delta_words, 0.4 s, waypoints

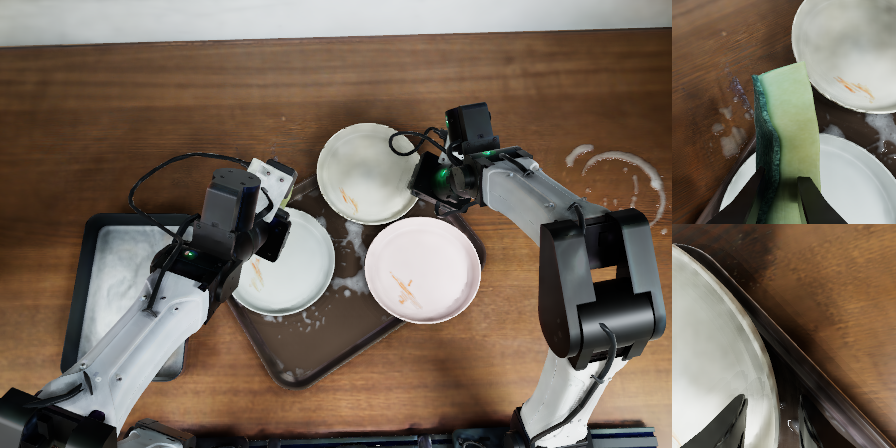R 144 870 395, -33 90 30, 88 41 -24, 30. L -96 776 317, 24 74 63, 91 5 -41, 17. Camera 894, 0 93 35, 100 0 0

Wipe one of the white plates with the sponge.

R right 0 close 1 L right 51 up 21 away 40 tipaway 5 cw 6 close 17
